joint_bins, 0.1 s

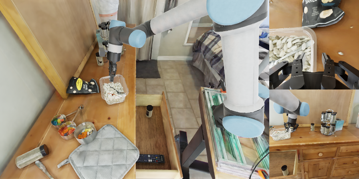R joints -203 -62 92 -119 -71 -51, 670 -47 62, 12 31 -94, 49 -85 -21, 38. Camera 391 513 539, 17 -71 -69, -97 -24 0

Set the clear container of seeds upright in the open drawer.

128 128 128 128 128 128 1
